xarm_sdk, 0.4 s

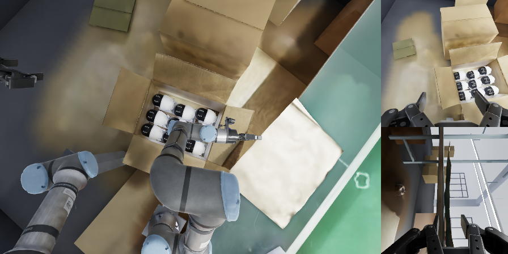R 622 -465 12, 45 -89 0, 0 0 100, 44. L 374 343 429, 46 0 -89, 3 -100 1, 88. Camera 430 -175 952, 7 4 -100, 50 -86 0
right.set_servo_cartesian([622.3, -465.3, 12.4, 89.9, 0.2, 27.0])
right.set_gripper_position(422)
left.set_servo_cartesian([374.5, 342.6, 429.1, 179.3, -27.7, 1.8])
left.set_gripper_position(850)

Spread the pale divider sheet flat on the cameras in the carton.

right.set_servo_cartesian([623.3, -476.3, 11.6, 89.9, 0.1, 27.1])
right.set_gripper_position(39)
